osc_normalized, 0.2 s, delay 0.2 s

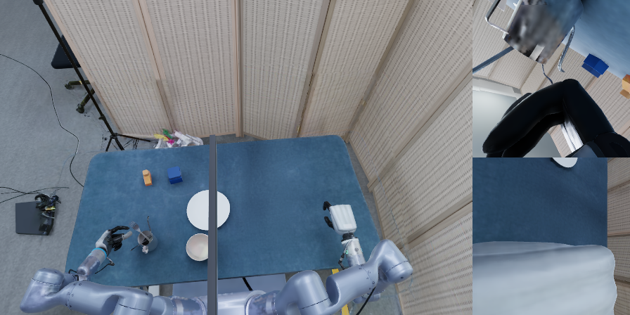R 332 -398 230, 45 48 -76, 83 10 55, 24, tips -13 100 106, -31 123 131, -29 79 78, -42 81 65, -57 77 56. L 354 411 108, 59 -81 -4, 66 51 -56, 35, tips 12 90 117, 30 122 143, 31 72 91, 42 74 73, 59 72 66. Camera -94 -32 1301, 55 -2 -83, -6 -100 -1

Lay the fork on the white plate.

[0.000, 0.001, 0.002, 0.002, -0.002, -0.005, 0.40, 0.000, 0.000, 0.000, 0.000, 0.000, 0.000, 0.000, 0.000, 0.000, 0.000, 0.000, 0.000, 0.000, 0.000, 0.000, 0.000, 0.000, 0.000, 0.000, 0.000, 0.000, 0.36, 0.000, 0.000, 0.000, 0.000, 0.000, 0.000, 0.000, 0.000, 0.000, 0.000, 0.000, 0.000, 0.000, 0.000, 0.000]
